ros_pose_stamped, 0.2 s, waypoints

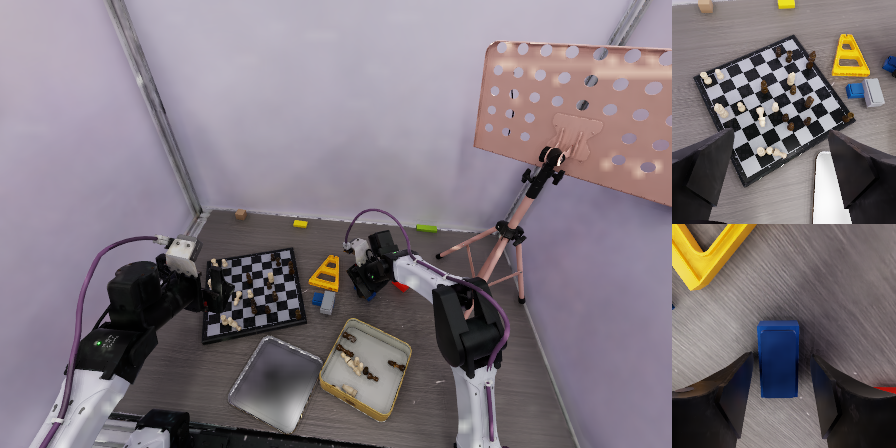R 449 -84 21, 35 39 -85, 75 -67 0, 54. L 277 273 247, 91 -20 -37, -19 -98 6, 86. Camera -89 -22 828, 71 5 -71, 9 -100 3
right_pose: {position: {x: 0.4486, y: -0.0837, z: 0.0206}, orientation: {x: -0.878, y: -0.392, z: -0.251, w: 0.112}}
right_gripper: {position: 0.0535}
left_pose: {position: {x: 0.2768, y: 0.2734, z: 0.2470}, orientation: {x: 0.825, y: -0.064, z: 0.557, w: 0.077}}
left_gripper: {position: 0.0862}

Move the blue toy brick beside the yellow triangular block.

right_gripper: {position: 0.0177}
left_pose: {position: {x: 0.2769, y: 0.2734, z: 0.2472}, orientation: {x: 0.825, y: -0.064, z: 0.557, w: 0.077}}
